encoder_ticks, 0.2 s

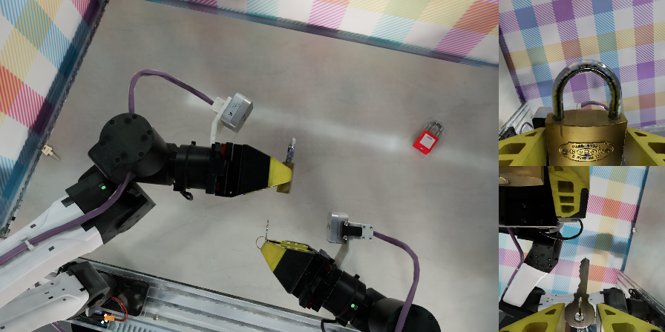R joints 52 48 26 21 -20 77, 156 -14 282, 32 95 -1, 21 -8 -97, 19. L joints -32 73 51 24 51 -80, 248 -4 343, 13 -99 1, -19 -1 98, 47. Camera 142 16 748, 26 6 -96, 23 -97 1
2643,2599,2349,2287,1826,2928,19,1683,2877,2629,2317,2624,1134,47

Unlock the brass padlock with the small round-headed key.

2615,2611,2384,2347,1798,2928,0,1683,2877,2629,2317,2623,1134,3
